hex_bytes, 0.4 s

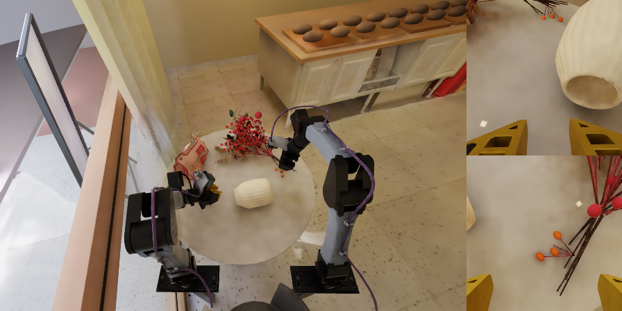R 189 691 544, -30 94 17, 30 -7 95, 74. L -88 746 426, 82 39 41, 51 -17 -84, 25. Camera 820, -2 77 63, 100 3 0

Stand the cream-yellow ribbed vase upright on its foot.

75895D8897A085D9D75D38068028047FE7F37F6B99
